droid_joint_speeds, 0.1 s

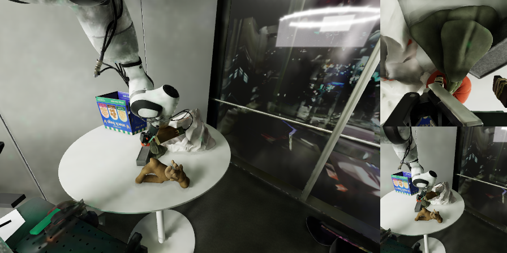R joints 1 28 6 -121 59 153 -113, 596 128 68, 17 47 -86, -92 38 2, 63. Camera 35 -314 500, 83 33 -44, 39 -92 4

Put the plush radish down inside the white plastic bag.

[-0.01, 0.12, 0.04, 0.06, 0.07, 0.08, -0.08, 0.25]
